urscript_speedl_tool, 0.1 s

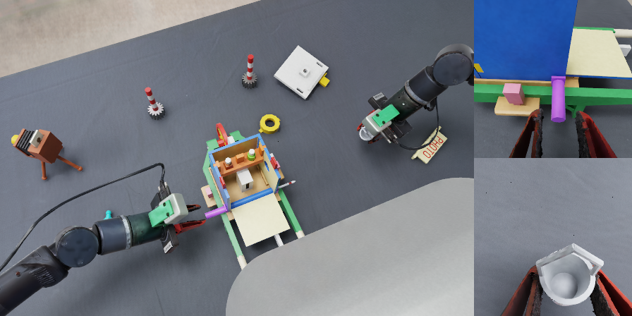R 314 705 380, -41 90 -15, -55 -11 82, 30. L -82 679 172, 81 48 33, 37 0 -93, 24. Camera 783, 0 91 41, 100 0 0

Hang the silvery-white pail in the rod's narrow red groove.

speedl(in_tool([0.212, -0.014, 0.172, -0.11, 0.86, 0.33]), a=5) # right
rq_move(255) # right
speedl(in_tool([0.000, 0.000, 0.000, 0.00, 0.00, 0.00]), a=5) # left
rq_move(189) # left
